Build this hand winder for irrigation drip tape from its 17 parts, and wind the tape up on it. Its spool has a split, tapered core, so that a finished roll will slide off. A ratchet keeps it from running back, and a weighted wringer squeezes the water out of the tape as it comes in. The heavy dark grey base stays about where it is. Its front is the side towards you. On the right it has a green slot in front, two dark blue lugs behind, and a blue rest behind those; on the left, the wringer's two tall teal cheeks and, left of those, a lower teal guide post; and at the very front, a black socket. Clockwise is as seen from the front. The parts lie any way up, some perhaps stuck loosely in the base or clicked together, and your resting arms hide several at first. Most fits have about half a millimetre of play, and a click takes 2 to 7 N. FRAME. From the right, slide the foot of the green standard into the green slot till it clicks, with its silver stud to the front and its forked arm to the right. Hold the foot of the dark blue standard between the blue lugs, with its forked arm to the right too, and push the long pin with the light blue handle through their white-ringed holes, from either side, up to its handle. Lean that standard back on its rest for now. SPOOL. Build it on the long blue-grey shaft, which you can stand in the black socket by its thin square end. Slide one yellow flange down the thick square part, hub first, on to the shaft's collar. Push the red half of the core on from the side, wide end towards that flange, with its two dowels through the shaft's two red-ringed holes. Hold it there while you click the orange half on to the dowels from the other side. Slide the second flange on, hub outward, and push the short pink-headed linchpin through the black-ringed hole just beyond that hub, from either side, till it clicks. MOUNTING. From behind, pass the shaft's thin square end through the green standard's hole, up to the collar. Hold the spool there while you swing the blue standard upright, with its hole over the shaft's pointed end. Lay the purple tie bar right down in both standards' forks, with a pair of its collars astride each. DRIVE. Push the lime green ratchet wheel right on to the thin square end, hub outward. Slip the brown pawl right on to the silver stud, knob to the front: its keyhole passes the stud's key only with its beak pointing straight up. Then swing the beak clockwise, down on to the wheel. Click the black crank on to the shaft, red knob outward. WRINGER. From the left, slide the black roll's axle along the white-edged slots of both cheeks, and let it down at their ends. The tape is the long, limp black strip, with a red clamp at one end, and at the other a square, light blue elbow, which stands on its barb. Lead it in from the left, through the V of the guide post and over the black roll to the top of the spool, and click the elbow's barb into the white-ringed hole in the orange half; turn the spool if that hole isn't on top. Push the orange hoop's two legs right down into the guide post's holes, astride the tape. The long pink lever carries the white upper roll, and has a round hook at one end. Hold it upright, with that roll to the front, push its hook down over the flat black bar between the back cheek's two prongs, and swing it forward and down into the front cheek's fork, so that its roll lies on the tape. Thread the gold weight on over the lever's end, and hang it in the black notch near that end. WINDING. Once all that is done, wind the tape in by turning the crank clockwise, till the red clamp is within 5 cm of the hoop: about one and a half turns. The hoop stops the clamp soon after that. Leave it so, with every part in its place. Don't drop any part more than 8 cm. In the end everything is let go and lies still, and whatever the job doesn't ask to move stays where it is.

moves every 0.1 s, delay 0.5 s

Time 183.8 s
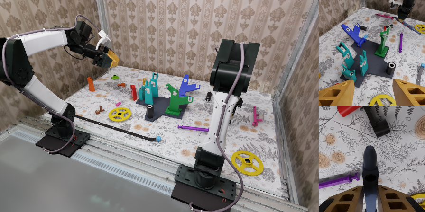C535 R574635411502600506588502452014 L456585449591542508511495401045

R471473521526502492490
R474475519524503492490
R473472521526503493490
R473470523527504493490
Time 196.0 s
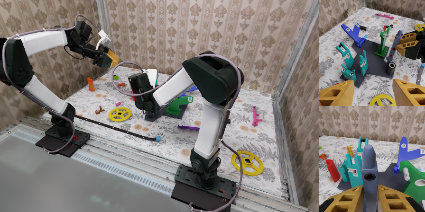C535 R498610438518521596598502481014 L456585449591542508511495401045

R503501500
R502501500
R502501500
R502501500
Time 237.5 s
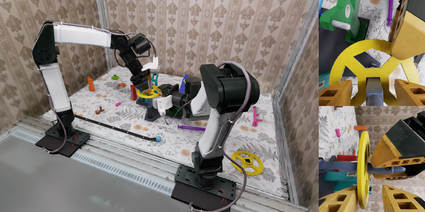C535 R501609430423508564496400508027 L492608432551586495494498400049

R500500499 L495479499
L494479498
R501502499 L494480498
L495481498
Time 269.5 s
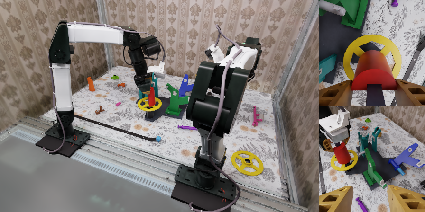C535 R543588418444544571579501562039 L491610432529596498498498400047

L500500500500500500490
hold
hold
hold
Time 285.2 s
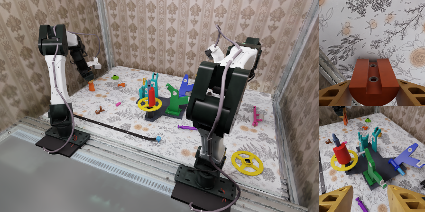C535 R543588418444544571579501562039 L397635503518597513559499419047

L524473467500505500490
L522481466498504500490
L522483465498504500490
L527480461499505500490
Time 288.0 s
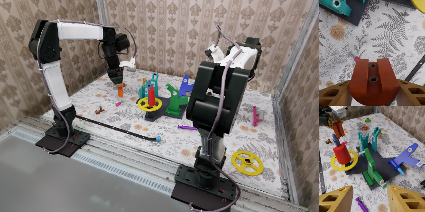C535 R543588418444544571579501562039 L455613453518598500516497401047

L526479480502504496490
L523485484501503497490
L519491487
L520492488501502499490
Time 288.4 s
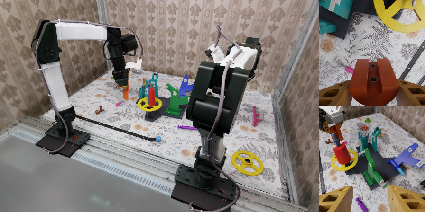C535 R543588418444544571579501562039 L463611445519598499509497400047

L520490489
L513489495502500497490
L511491498501500497490
L510493499
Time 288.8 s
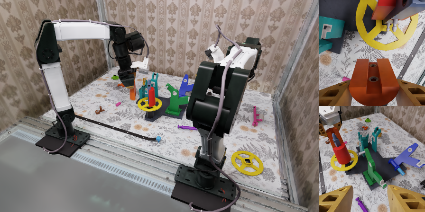C535 R543588418444544571579501562039 L472608439522598500502499400047

L511494499
L512495498
L513494499501500497490
L512493501502500497490
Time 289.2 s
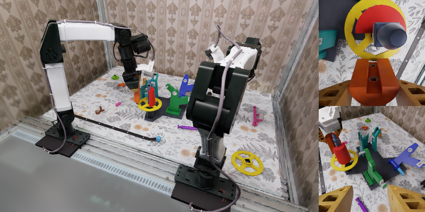C535 R543588418444544571579501562039 L477609435520598498499498400047

L511493501502500497490
L511492500502501496490
L510490501502501496490
L510490503502500496490
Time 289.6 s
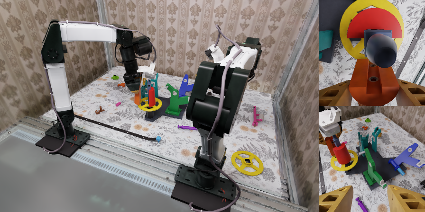C535 R543588418444544571579501562039 L478610433519598497499497400047

L509490504502500496490
L508489504502500495490
L508489503502500495490
L508489503502500495490
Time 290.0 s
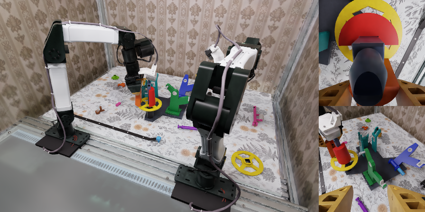C535 R543588418444544571579501562039 L479611432517598496498497400047

L507490503502500496490
L505492502501500497490
L502495501
L500498500
hold
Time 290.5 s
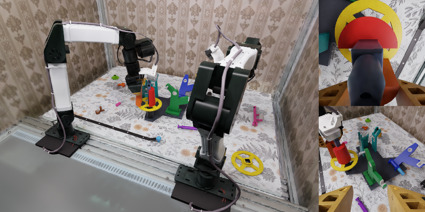C535 R543588418444544571579501562039 L480611432518598497498497400047

hold
L502501500500500499490
L505503501501501499490
L505503501
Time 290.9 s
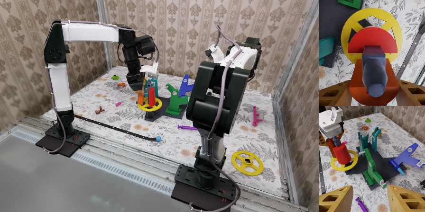C535 R543588418444544571579501562039 L482609433521598498498498400047

L506505501
L505507501
L504508500
L503509499
L502508499
L500509499
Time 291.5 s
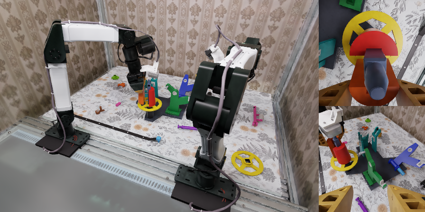C535 R543588418444544571579501562039 L482609433522598499498499400047

L499509500
L499509500
L498509499
L498509499
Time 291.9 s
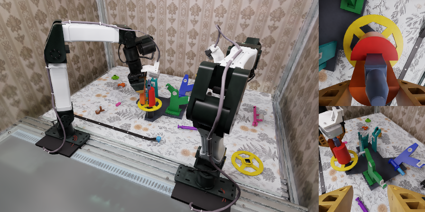C535 R543588418444544571579501562039 L484609433523597499497500400047

L498508499
L498508499
L497506499
L498503500
hold
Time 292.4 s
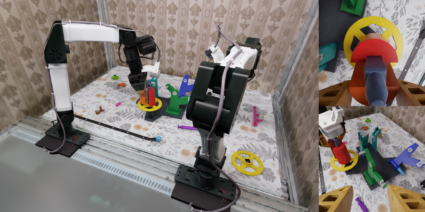C535 R543588418444544571579501562039 L484609433524597499497500400047

hold
hold
L501500500500501500490
L502500501
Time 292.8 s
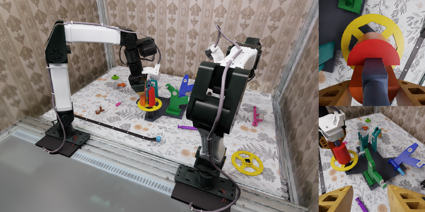C535 R543588418444544571579501562039 L484611433522598499497499400047

L503500501
L504499501
L505498500
L506498500
L507498500500502500490
L508498500
L507498500
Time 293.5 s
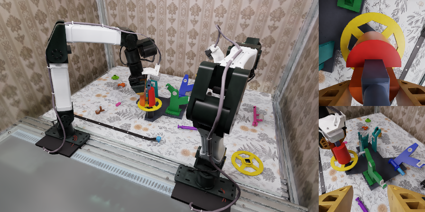C535 R543588418444544571579501562039 L484612433521598499497499400047

L505498499
L504498499
L503498499
L503498499
L501498499
hold
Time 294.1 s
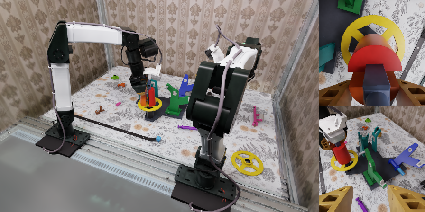C535 R543588418444544571579501562039 L485612433521598499497499400047

hold
hold
hold
hold
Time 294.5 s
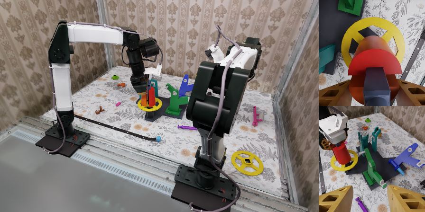C535 R543588418444544571579501562039 L486612433521598499496499400047

hold
hold
hold
L502498499500499500490
L503498499
L504499499
L503501499
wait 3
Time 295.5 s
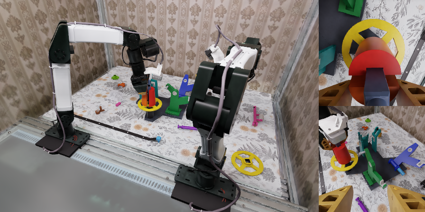C535 R543588418444544571579501562039 L486611433521598499496500400047

hold
L498500500500498502490
L497500500500498504490
L496500501500498505490
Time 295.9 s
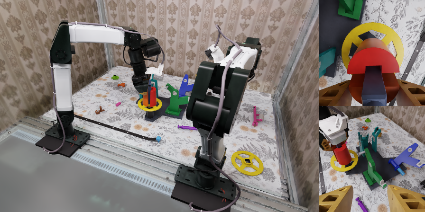C535 R543588418444544571579501562039 L487611433521598499495500400047

L496500501500498505490
L497500500501499504490
L499500500501499503490
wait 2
L498500500
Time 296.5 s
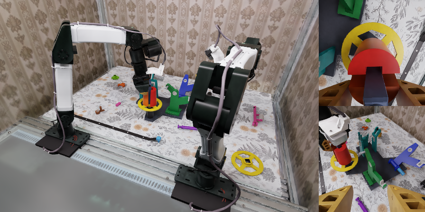C535 R543588418444544571579501562039 L488611433519598498496499400047

L498500500
L498500500
L498500501
L498500501
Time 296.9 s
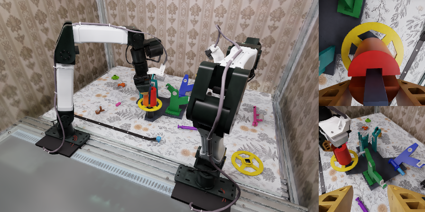C535 R543588418444544571579501562039 L488611433517598499497499400047

L498500501
hold
hold
hold
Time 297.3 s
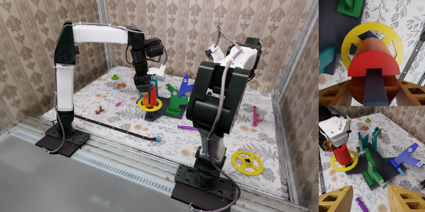C535 R543588418444544571579501562039 L488611432517599499497499400047

L500500501
L502501501500501501490
L503501500
L505501500
L503501499
L503501499
L502501499
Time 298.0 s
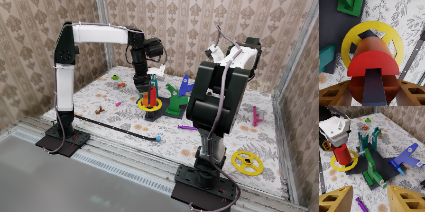C535 R543588418444544571579501562039 L488611432516599499497500400047

L502500500
L502501500
L502501500
L502501500
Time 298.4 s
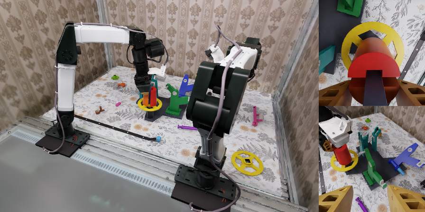C535 R543588418444544571579501562039 L488611433515599499497499400047

L502501500
L502500500
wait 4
L501500500500500499515
L501500500500500499515
L501500500500500499514
hold
hold
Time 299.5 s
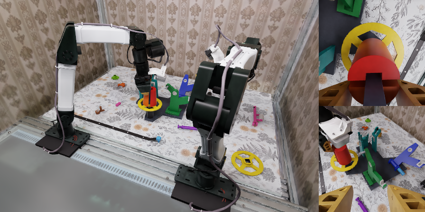C535 R543588418444544571579501562039 L489611433515599499497499400047

hold
hold
hold
hold
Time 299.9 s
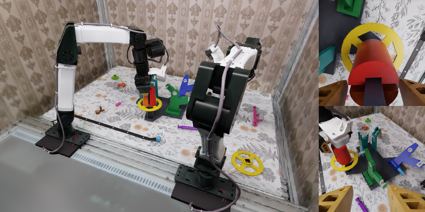C535 R543588418444544571579501562039 L489611433515599499497499400060

hold
L494490498499501502500
L488479496498501504500
L491468498499501501500
L493463500500500500500
L491477499
L490489498498500504500
L488500497497500506500
L490502498498500505500
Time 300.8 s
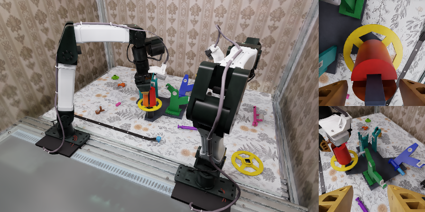C535 R543588418444544571579501562039 L489608433517599500497500400060

L492501499498500504500
L493501499498500504500
L494501500499500503500
L497501500
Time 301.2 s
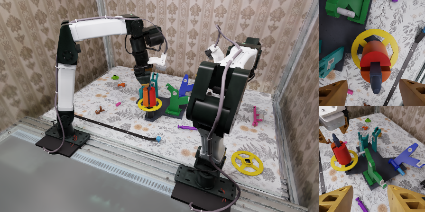C535 R543588418444544571579501562039 L490600433520598501497502400060

L498502500
hold
hold
hold
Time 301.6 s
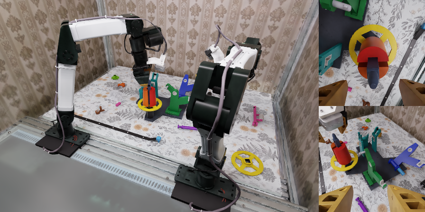C535 R543588418444544571579501562039 L488600432518598500497500400060

hold
R501498492499499501500 L497492504500500493500
R501494483498498502500 L493484509500501486500
R511490482500501499500 L486480512500500479500
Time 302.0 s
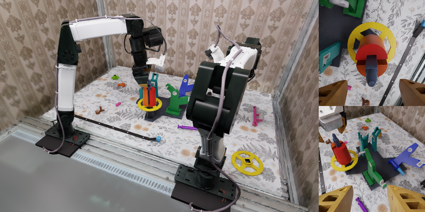C535 R543588418444544571579501562039 L488600432516599499496500400060

R519484484504504495500 L483473513501499473500
R508492489504506496500 L485469511501499469500
R493500491503506498500 L489470510502499467500
R481506494503507499500 L491475511501500467500
R480509500502508499500 L491476510502500467500
R485509507502511500540 L493474511502500467500
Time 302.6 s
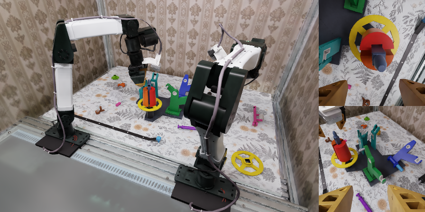C535 R547587415447545572580500560039 L482600435521598498498498400060

R489509512503514500540 L493471510503501466500
R489510513504516501521 L493470510504502466500
R489507514505518501500 L491470509505502466500
R490505515507519502500 L490471508505502467500
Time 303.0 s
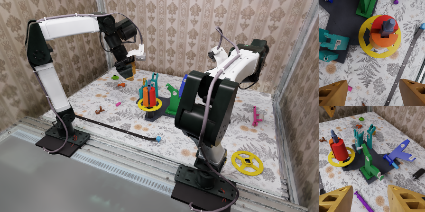C535 R545587411452544576583496555039 L472596438543590499503497400060

R491503516508520503500 L489471508506502468500
R494502517508520503500 L490473507506502470500
R495499518509520504500 L491474506507503473500
R496498519509521504500 L494477503507503477500
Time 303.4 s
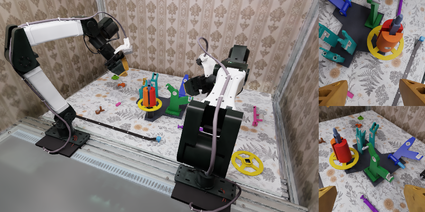C535 R536593411456543579586497550078 L465593443564577502508495400060

R496498518509520504500 L496478501507503480500
R495496517510520504500 L498483500506503484500
R496493517511521504500 L498486500505502487500
R494493516512521505500 L500489499505503490500
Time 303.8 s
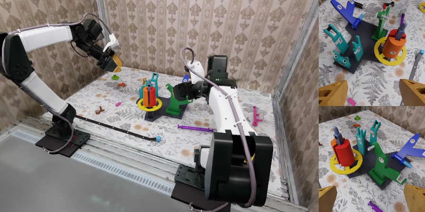C535 R528599412462542582590498543078 L458590447580560506513492401060

R494492516513521506500 L501489497505503492500
R492495516512522507500 L502489496505503493500
R491496516511522507500 L502490497505503494500
R487494515512523508500 L502491497505502494500
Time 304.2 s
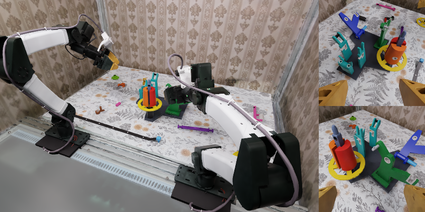C535 R521604414469541586594499535078 L455588449587549508514491401060

R486492515514524510500 L502491497505502494500
R483496513513524510500 L501492498505502495500
R482499512513524510500 L501493499504501496500
R490495510512521510500 L501496500
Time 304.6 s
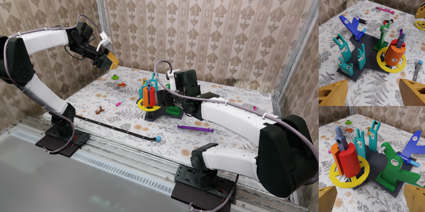C535 R513607416476537590597498526078 L455587449588547508514490401060

R490490510512519510500
R490487511512517511500
R485490511511515510500
R489487510510512509500
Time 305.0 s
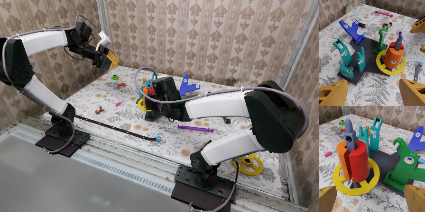C535 R504614418487535593599497514078 L455586449590543508512493401060

R492485511509511509500
R494485511509509508500
R493488511508508506500
R494491509507507505500
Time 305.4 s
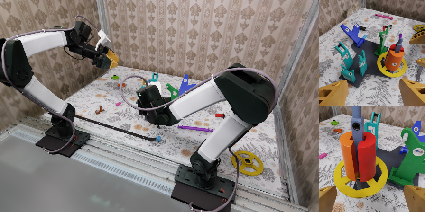C535 R498620419498532595600497503078 L456585449591541508511495401060

R494489508507506505500
R495489508506506505500
R497490508506506504500
R498493508505506504500
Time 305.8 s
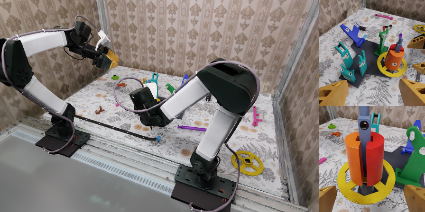C535 R495621422502530595600499498078 L456585449591541508511495401060

R500492507505506504500
R501490506505506504500
R501487506506506504500
R501486506506506504500
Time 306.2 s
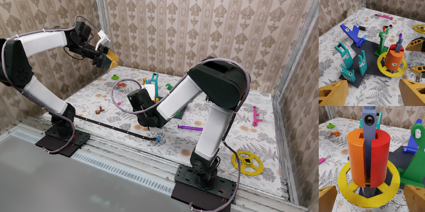C535 R494623423503529596600499497078 L456585449591541508511495401060

R502487505506506504500
R502487505505506504500
R502489504505505504500
R502493502503504503500
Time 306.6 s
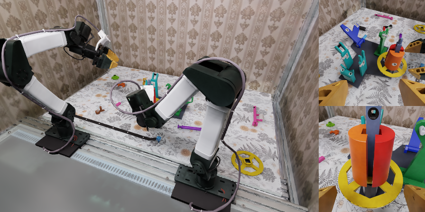C535 R493624424504530595600498497078 L456585449591541508511495401060

R501498501
R501500500
hold
hold
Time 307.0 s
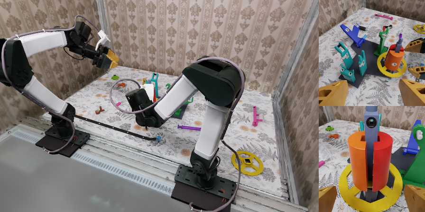C535 R493622425506527596600501494078 L456585449591541508511495401060

hold
R497500502
R496500504500498500500
R495500507500497500500
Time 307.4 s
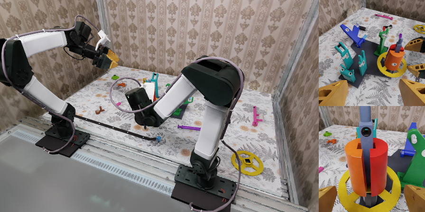C535 R494620426508525596600503491078 L456585449591541508511495401060

R496501507500497500500
R495502508500496500500
R496502510500497500500
R497502510500497499500
R497502511500497499500
R497502511499497499500
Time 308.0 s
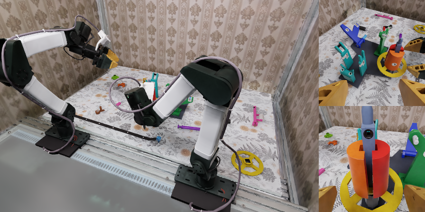C535 R493620426508524597599504491078 L456585449591541508511495401060

R497502510499497499500
R497502510499496499500
R498504510499496498500
R498504510499497498500
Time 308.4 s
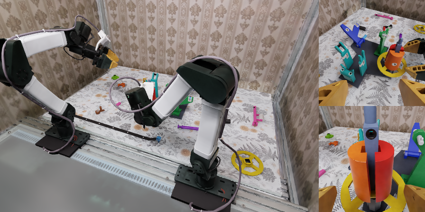C535 R492621428507524597599505491078 L456585449591541508511495401060

R498504511499497498500
R497502511500497499500
R498502511500497499500
R498502510500497499500
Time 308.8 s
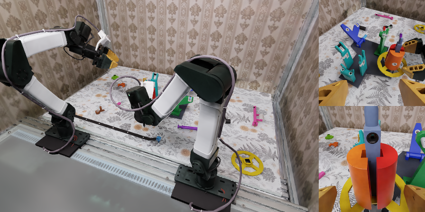C535 R492621431507524597599506491078 L456585449591541508511495401060

R498502511499496499500
R498502510499496499500
R499504510499497498500
R500506509499498497500
